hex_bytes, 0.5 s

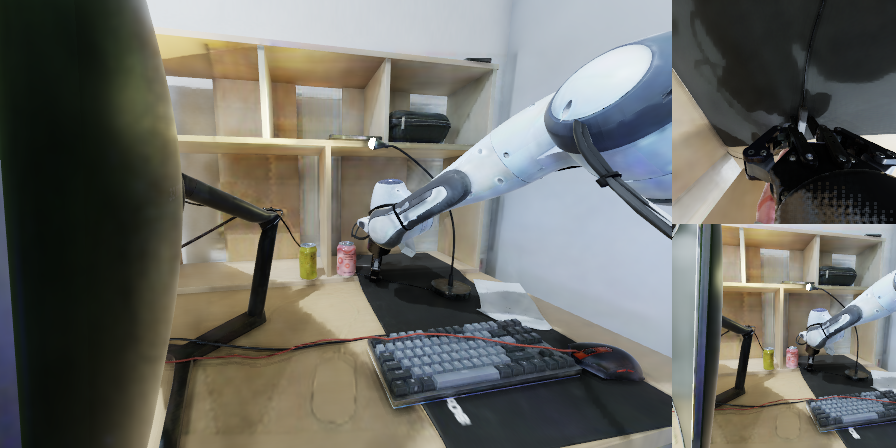R 132 308 758, -5 93 36, -23 34 -91, 29. Camera 338, 0 16 99, 100 0 0

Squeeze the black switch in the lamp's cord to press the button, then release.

8B492A58B8098057F52FC
